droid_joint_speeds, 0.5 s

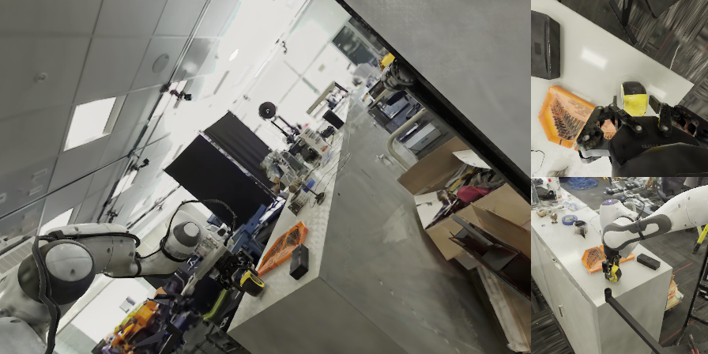R joints 24 19 19 -102 -7 119 -9, 476 415 54, -1 -1 -100, -80 61 0, 74. Camera 228 -517 317, 55 83 -7, 52 -41 -75

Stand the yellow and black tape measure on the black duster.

[0.00, 0.00, 0.00, 0.00, -0.01, 0.00, 0.00, 0.89]
